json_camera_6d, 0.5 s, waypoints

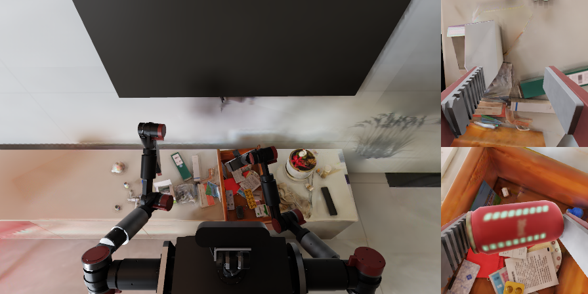R 80 73 1235, -16 11 98, 88 -43 19, 63. L -299 107 1205, 3 61 79, -22 -77 60, 47. Camera 1236, -1 -57 -82
{"right": {"position": [0.080, 0.073, 1.235], "rotation": [-0.445, -0.895, 0.024, 0.881, -0.433, 0.188], "gripper": 0.063}, "left": {"position": [-0.299, 0.107, 1.205], "rotation": [-0.975, 0.192, -0.115, -0.222, -0.771, 0.596], "gripper": 0.047}}

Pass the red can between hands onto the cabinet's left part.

{"right": {"position": [0.054, 0.064, 1.191], "rotation": [-0.006, -1.000, 0.012, 0.959, -0.003, 0.282], "gripper": 0.052}, "left": {"position": [-0.298, 0.107, 1.205], "rotation": [-0.975, 0.193, -0.114, -0.223, -0.775, 0.592], "gripper": 0.048}}
